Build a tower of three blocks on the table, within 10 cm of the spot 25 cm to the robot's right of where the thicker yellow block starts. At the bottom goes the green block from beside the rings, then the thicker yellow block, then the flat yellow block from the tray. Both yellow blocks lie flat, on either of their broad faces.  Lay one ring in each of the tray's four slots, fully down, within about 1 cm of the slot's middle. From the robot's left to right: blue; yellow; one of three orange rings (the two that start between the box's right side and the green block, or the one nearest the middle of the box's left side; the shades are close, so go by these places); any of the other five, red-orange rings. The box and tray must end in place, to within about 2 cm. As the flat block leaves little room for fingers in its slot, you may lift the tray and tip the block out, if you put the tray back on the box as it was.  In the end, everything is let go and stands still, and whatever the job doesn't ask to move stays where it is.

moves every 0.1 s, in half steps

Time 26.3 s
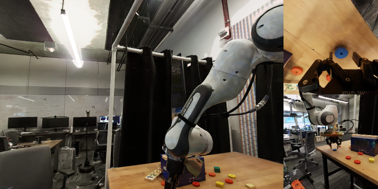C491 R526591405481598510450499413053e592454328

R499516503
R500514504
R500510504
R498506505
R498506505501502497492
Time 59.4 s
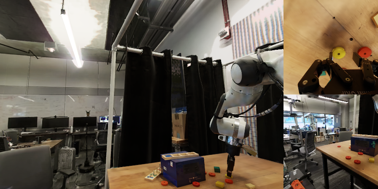C491 R622591459481598511447499415052e606465356

R507516512501500497492
R504514511499500498494
R504510511
R502508510
R501508508
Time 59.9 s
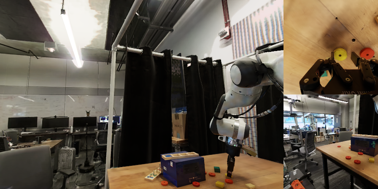C491 R623592460482598512447500415045e606466357

R500508504
R499506503
R498506501
hold
R501492502500500500460
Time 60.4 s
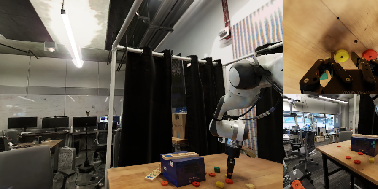C491 R623594461483598511447500415044e605467358

R500490500500500500460
R499490498500500500460
R500492496500500500464
R500494494500500500464
R500494494500500500464
